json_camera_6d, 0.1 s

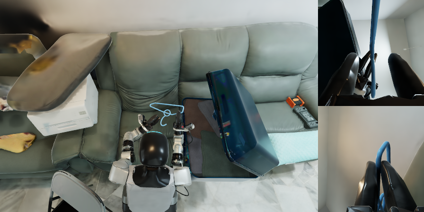R 118 36 1061, 2 -99 -13, 21 -13 97, 6. L -10 68 1095, 77 -63 -3, -30 -33 -89, 40. Camera 1846, -1 -54 -84
{"right": {"position": [0.118, 0.036, 1.061], "rotation": [0.977, 0.046, -0.210, 0.214, -0.126, 0.969], "gripper": 0.006}, "left": {"position": [-0.010, 0.068, 1.095], "rotation": [-0.558, -0.700, 0.446, -0.304, -0.327, -0.895], "gripper": 0.040}}

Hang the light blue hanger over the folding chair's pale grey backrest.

{"right": {"position": [0.115, 0.036, 1.060], "rotation": [0.979, 0.032, -0.202, 0.204, -0.134, 0.970], "gripper": 0.000}, "left": {"position": [-0.008, 0.066, 1.093], "rotation": [-0.551, -0.706, 0.445, -0.309, -0.323, -0.895], "gripper": 0.039}}
